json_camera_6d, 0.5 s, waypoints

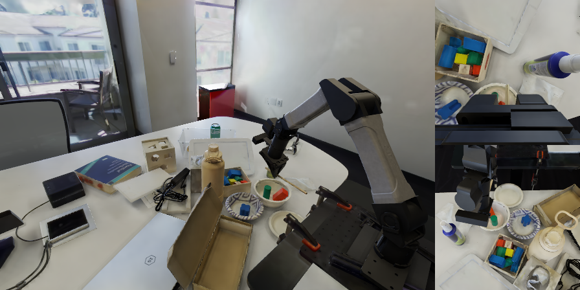R 246 129 898, -10 70 71, 85 -31 42, 7. Camera 637, 3 -88 -47
{"arm": {"position": [0.246, 0.129, 0.898], "rotation": [-0.513, -0.647, 0.564, 0.852, -0.305, 0.425], "gripper": 0.007}}

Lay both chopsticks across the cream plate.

{"arm": {"position": [0.232, 0.136, 0.856], "rotation": [-0.877, -0.474, 0.084, 0.336, -0.476, 0.813], "gripper": 0.001}}
